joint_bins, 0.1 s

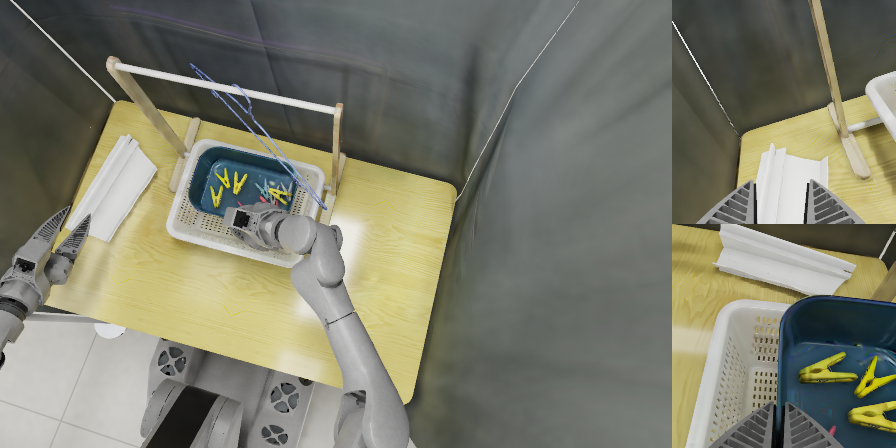R joints -22 -44 -46 -104 5 -26 58, 476 15 166, 9 67 -74, 99 3 15, 4. L joints 109 12 -9 -160 3 47 4, 369 320 243, 83 15 -54, -4 -95 -31, 34. Camera 299 -293 1247, 21 6 -97, 29 -96 0

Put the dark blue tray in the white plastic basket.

127 131 126 135 126 134 126 0 128 128 128 128 128 128 128 75
